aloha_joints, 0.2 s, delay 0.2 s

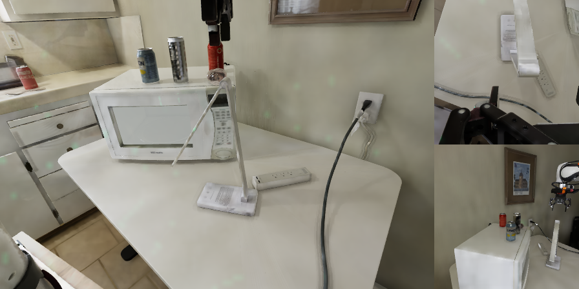R joints -1 -12 -15 -109 -5 99 62, 483 -159 467, 0 -1 -100, 98 22 0, 88. Camera 12 -407 519, 75 43 -50, 47 -88 -5
[-0.016, -0.213, -0.259, -1.904, -0.082, 1.736, 1.084, 1.00]

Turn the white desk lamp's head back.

[-0.013, -0.207, -0.260, -1.897, -0.075, 1.730, 1.082, 1.00]
